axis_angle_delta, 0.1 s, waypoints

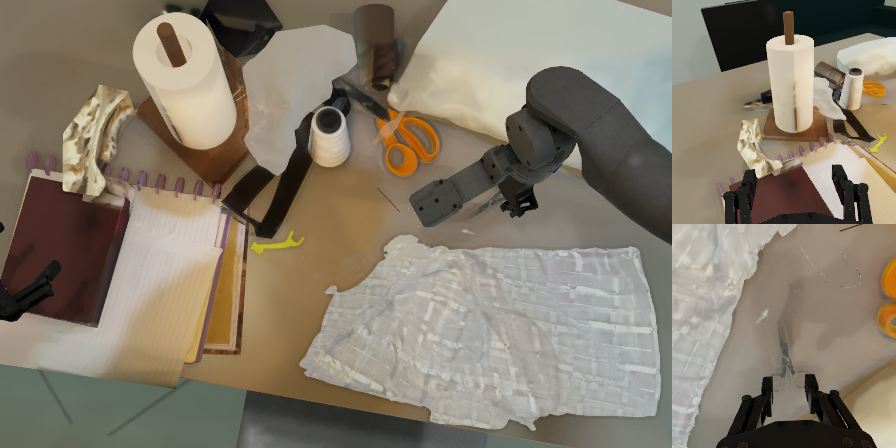R 458 -103 42, 0 0 -100, 79 61 0, 30. L 264 429 179, 88 -39 -26, -41 -91 -2, 72. Camera 173 65 999, 21 4 -98, 17 -99 0

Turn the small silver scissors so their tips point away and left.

right position: -0.4 0.2 -0.7; rotation: 0.43 0.47 -0.77 0.3; gripper: 3.0
